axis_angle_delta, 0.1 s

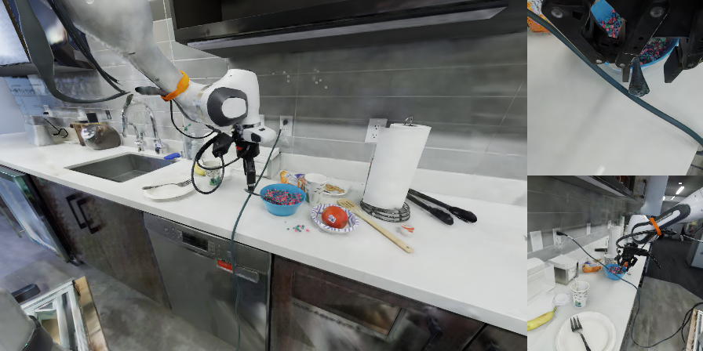R 560 2 123, 9 3 -100, -63 -77 -8, 42. Camera 165 -393 402, 70 59 -40, 65 -76 1

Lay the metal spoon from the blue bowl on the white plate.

position: 0.0 0.1 -1.4; rotation: 0.10 -0.09 0.99 1.6; gripper: 4.2
